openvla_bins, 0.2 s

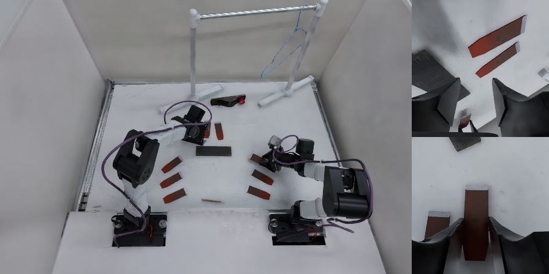R 251 101 1027, -79 -14 59, 47 -76 45, 34. L -6 -9 1068, 16 7 98, 26 -97 3, 43. Camera 978, 0 -50 -87

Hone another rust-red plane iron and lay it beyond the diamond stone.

117 121 120 130 120 125 0 124 128 118 138 149 144 129
